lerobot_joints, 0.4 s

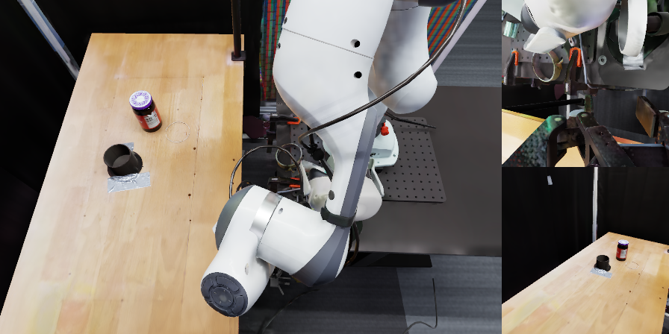R joints 28 14 31 -127 -11 101 67, 199 302 158, -26 -57 -78, -9 82 -57, 43. Camera 248 536 884, 3 -45 -89, -100 -8 0
{"j1.pos": 28.5, "j2.pos": 13.9, "j3.pos": 31.4, "j4.pos": -127.4, "j5.pos": -11.1, "j6.pos": 101.2, "j7.pos": 67.0, "grip.pos": 52}

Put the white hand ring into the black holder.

{"j1.pos": 29.8, "j2.pos": 14.6, "j3.pos": 33.0, "j4.pos": -128.9, "j5.pos": -8.2, "j6.pos": 103.5, "j7.pos": 69.3, "grip.pos": 52}
